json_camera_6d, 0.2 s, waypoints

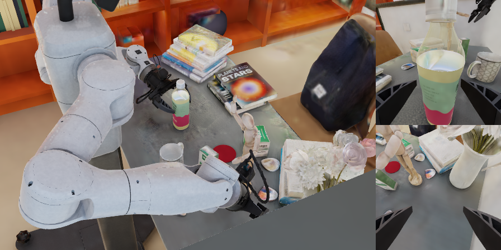R 144 204 1069, 40 31 86, 73 46 -50, 89. L -26 -72 1521, 67 68 -29, -71 48 -52, 90. Camera 1090, 0 -73 -69
{"right": {"position": [0.144, 0.204, 1.069], "rotation": [0.557, -0.830, 0.042, 0.730, 0.465, -0.501], "gripper": 0.089}, "left": {"position": [-0.026, -0.072, 1.521], "rotation": [0.211, -0.553, -0.806, -0.707, 0.483, -0.516], "gripper": 0.090}}

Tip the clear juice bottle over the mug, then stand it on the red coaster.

{"right": {"position": [0.144, 0.204, 1.069], "rotation": [0.557, -0.830, 0.042, 0.730, 0.465, -0.501], "gripper": 0.089}, "left": {"position": [-0.021, -0.066, 1.516], "rotation": [0.209, -0.550, -0.809, -0.713, 0.480, -0.510], "gripper": 0.086}}
